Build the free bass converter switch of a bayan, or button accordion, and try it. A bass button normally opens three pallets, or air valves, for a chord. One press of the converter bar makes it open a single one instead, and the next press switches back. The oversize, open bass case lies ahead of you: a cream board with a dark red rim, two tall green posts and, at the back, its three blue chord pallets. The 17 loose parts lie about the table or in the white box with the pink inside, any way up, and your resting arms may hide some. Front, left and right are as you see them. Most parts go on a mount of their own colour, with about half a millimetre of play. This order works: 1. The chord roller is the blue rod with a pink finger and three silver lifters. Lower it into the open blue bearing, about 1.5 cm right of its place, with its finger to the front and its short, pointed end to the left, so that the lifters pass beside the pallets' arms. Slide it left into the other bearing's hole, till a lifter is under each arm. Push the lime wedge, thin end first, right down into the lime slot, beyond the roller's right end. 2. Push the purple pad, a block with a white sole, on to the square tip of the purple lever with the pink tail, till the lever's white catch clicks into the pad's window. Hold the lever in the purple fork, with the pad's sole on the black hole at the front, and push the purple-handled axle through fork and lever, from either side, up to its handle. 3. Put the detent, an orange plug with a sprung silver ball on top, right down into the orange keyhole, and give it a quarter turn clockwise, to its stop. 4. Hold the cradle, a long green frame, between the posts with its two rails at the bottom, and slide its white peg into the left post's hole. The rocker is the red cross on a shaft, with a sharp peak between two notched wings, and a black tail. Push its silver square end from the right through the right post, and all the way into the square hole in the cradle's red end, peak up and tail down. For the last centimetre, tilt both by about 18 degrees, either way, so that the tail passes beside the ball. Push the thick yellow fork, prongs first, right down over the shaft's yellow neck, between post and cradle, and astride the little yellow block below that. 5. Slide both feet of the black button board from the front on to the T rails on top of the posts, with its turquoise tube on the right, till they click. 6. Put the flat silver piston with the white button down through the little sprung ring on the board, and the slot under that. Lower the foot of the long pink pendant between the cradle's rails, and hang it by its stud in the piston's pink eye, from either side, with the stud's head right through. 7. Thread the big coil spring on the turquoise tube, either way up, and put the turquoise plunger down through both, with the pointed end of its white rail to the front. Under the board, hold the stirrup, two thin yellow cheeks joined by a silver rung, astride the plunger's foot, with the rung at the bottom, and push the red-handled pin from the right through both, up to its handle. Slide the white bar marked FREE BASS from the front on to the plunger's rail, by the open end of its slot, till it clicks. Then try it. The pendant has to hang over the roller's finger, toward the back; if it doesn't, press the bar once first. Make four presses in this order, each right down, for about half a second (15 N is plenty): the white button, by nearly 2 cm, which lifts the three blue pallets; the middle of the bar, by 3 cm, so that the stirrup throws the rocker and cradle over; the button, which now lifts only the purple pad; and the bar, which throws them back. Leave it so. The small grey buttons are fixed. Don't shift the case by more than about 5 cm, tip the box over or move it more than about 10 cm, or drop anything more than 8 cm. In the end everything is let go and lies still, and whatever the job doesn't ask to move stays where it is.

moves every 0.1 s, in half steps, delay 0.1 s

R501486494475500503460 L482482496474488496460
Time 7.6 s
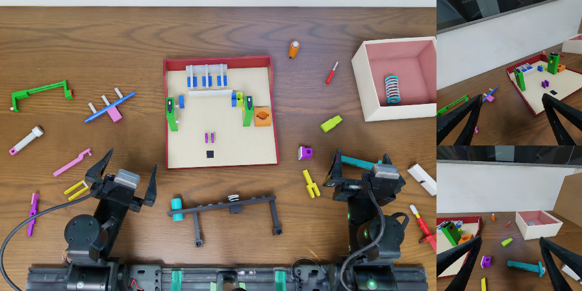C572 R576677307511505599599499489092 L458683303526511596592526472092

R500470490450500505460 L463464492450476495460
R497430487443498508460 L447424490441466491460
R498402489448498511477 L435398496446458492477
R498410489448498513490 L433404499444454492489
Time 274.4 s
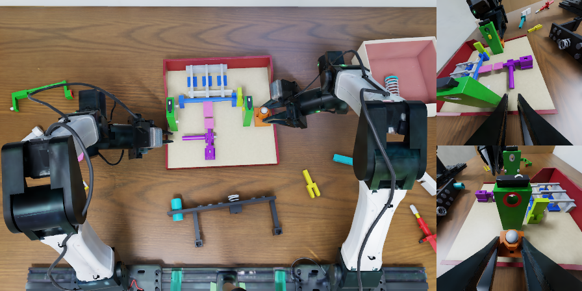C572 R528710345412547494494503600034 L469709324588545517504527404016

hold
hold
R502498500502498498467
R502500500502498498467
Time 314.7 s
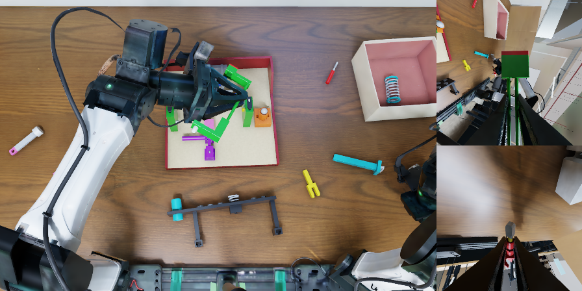C572 R621710277525590464595485529013 L510639320595532501531407518015

R462444531528530494490
R449436538536544494490
R437432543542558495490
R428438556546576498490
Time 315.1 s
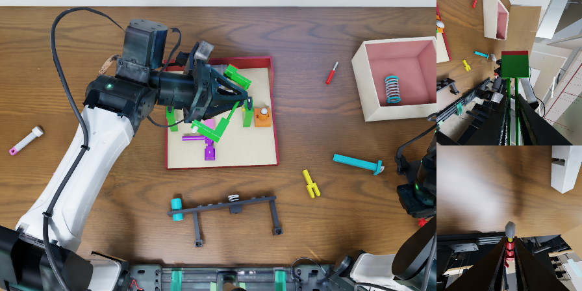C572 R613702279521592467598483514013 L510639320595532501531407518015

R424448565547588500490
R424462575542596505490
R422470575537602508490
R423478579530604513490
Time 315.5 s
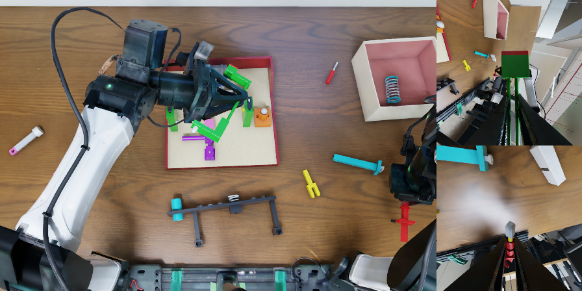C572 R602695286510597477595484474013 L510639320595532501531407518015

R422486577523606517490
R419490580514606521490
R417490580509606523490
R415494586501606525490
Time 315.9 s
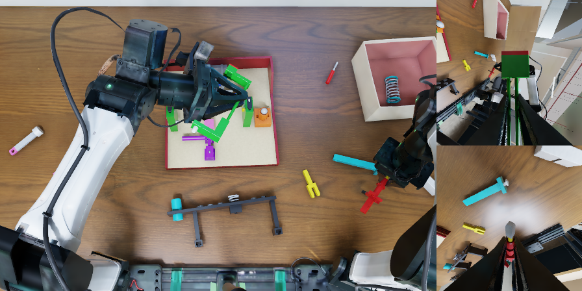C572 R591695296495599485573493432013 L510639320595532501531407518015

R413496587496606526490
R411508597488604526490
R409516605484600527490
R418528603482588525490
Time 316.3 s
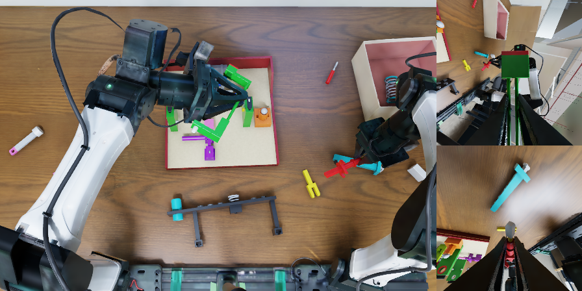C572 R578698309478596486534494406013 L510639320595532501531407518015

R426534594483576523490
R438532578484562519490
R444528568484550515490
R456530552489538512490
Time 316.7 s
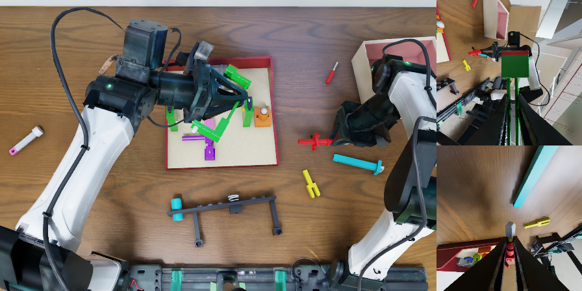C572 R568706322465593486501485401013 L510639320595532501531407518015

R466536542493530511490
R477542528496520507490
R482546515497512505490
R485540505497508505490
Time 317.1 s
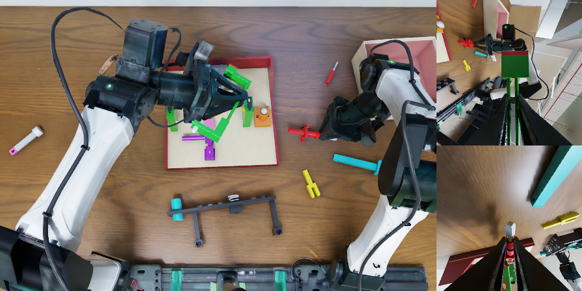C572 R564714329461591488488482402013 L510639320595532501531407518015

R485534493497504505490
R487518493497504505490
R487506493497502505490
R487502495497502505490
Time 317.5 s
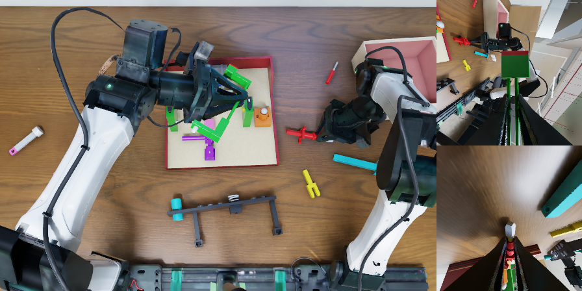C572 R564719329461591488487482403013 L510639320595532501531407518015

R489502495499502506490
R488502497
R489500495
R491500496
R492500498
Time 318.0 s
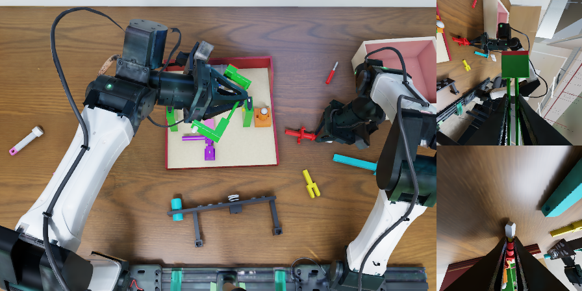C572 R563719329459591488486481403013 L510639320595532501531407518015

R496500499
hold
hold
hold
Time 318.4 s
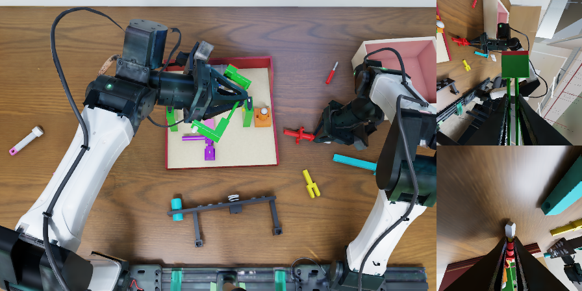C572 R562719329458590488486481403013 L510639320595532501531407518015

hold
R500500500500500500515
R500500500500500500515
R500500500500500500512
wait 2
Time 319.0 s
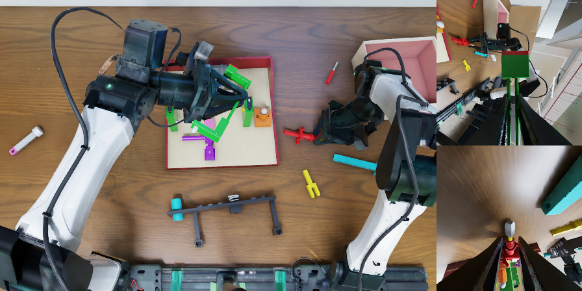C572 R562719329458590488486481403026 L510639320595532501531407518015

hold
R510486502
R520472504500502500500
R532446511
R544424524507500497500
R537428518515494495500
R521440505522484495500
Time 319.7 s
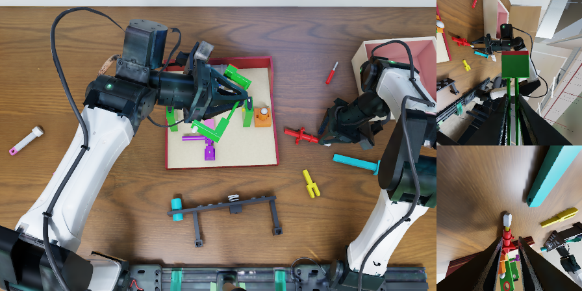C572 R564713328457589484485476404026 L510639320595532501531407518016

R512442484524476493500
R509436469525472491500
R505436450527466490500
R506436438530460486500
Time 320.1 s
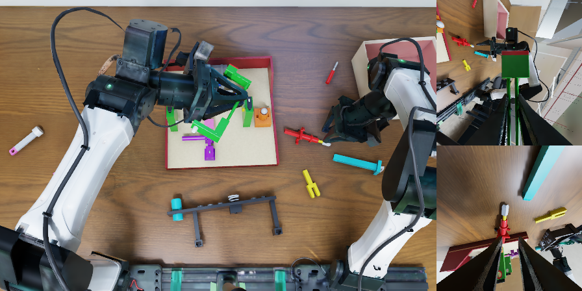C572 R565707325458590488493484402026 L510639320595532501531407518016

R502434416534448483500
R499434403539436480500
R497446403544422477500
R498458409547414474500
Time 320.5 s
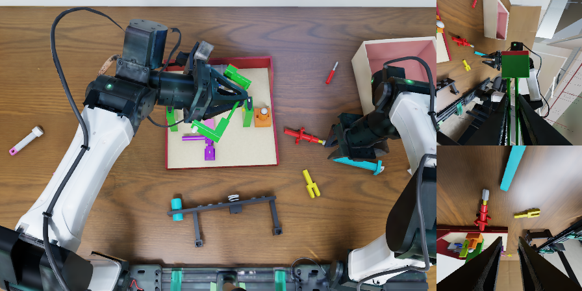C572 R563698311465594494516499401026 L510639320595532501531407518016

R499474422546410469500
R502482437544408467500
R506488454542406466500
R508492463541406464500
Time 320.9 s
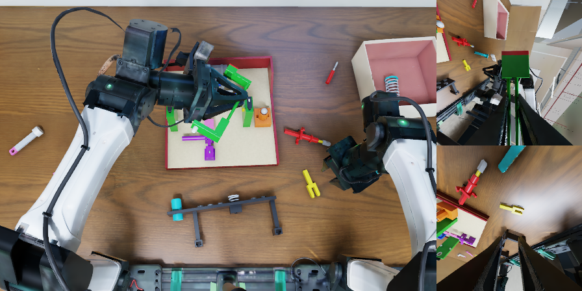C572 R561694297477597503556516419026 L510639320595532501531407518016

R510492472539408462500
R511492478540408460500
R511492486540410460500
R510490490538410457500
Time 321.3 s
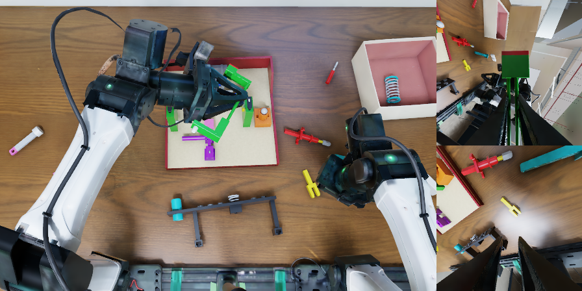C572 R560694292487598515588518457026 L510639320595532501531407518016

R509490496539410455500
R510488502539412453500
R508490510539414451500
R507490516539416451500
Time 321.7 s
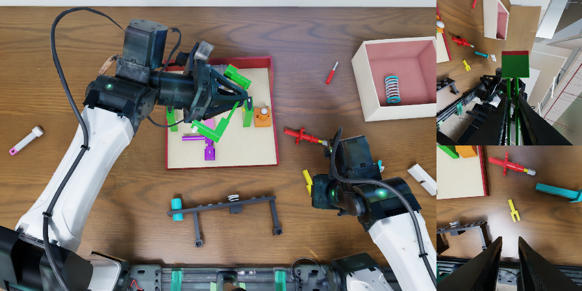C572 R558694291493595531600506503026 L510639320595532501531407518015

R503492523538418449500
R501492531539418445500
R494496544539420443500
R489498551540422439500
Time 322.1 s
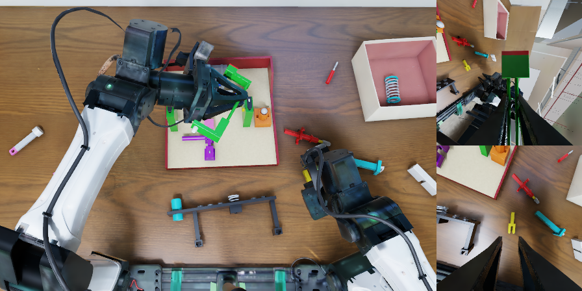C572 R555694297494587549588482543026 L510639320595532501531407518015

R483512568539426437500
R480524582537432434500
R488538581529444435500
R497550571521454435500
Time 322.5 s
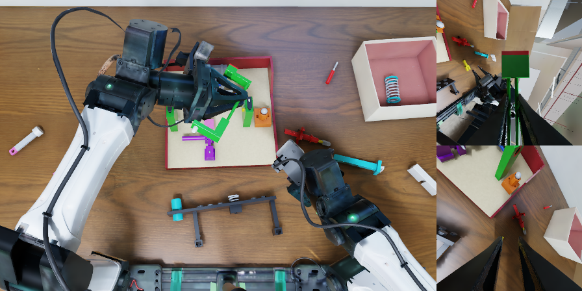C572 R548696311492574567560450562026 L510639320595532501531407518015

R501546562519462443500
R504544556516466448500
R511548554509478459500
R516552557505488470500
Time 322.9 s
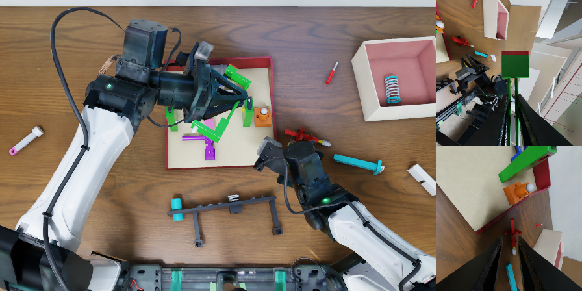C572 R544704323493567574533432565026 L510639320595532501531407518015

R522534538500496480500
R521512517499498487500
R512488513504498493500
R508484512505500495500
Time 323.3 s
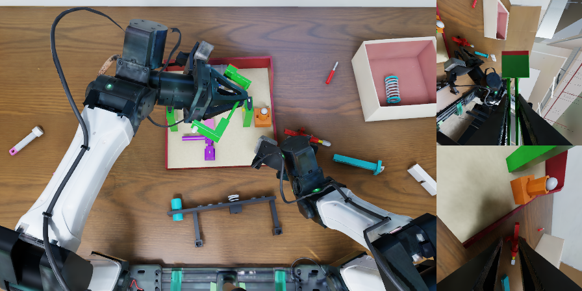C572 R545711327496569573524430567026 L510639320595532501531407518015

R508484512505502497500
R508484512505502497500
R506486511
R504486511
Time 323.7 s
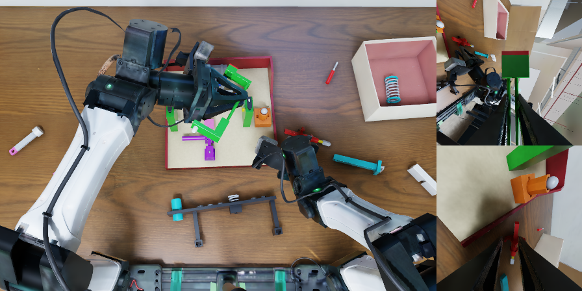C572 R546711327497569573523430567026 L510639320595532501531407518015

R502486511
R500486510
R498486510
R501490506
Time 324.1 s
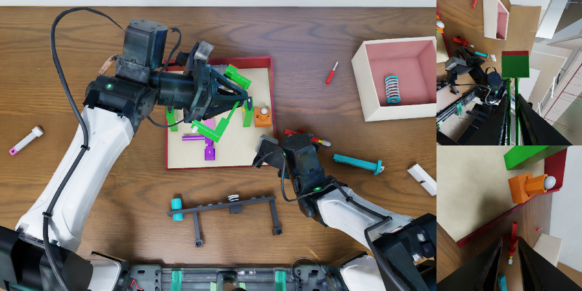C572 R546710328497568573523429567026 L510639320595532501531407518015

R502494502
hold
hold
hold
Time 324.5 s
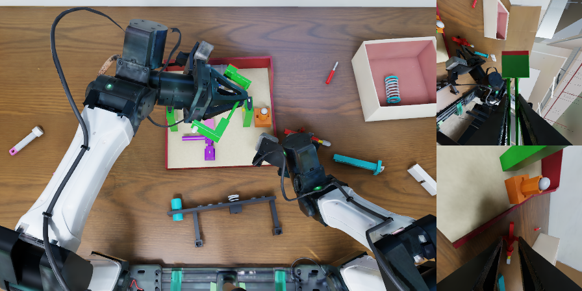C572 R546710328498567574523429566026 L510639320595532501531407518015

R499510514502508500500
R498516526500514500500
R496524528498516500500
R499528522498514502500
R502526517500510502500
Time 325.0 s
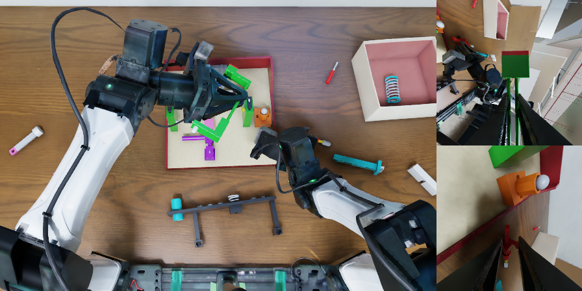C572 R546710332502567574526428564026 L510639320595532501531407518015

R501526515500508502500
R502524511498506502500
R504524509498506502500
R504522511
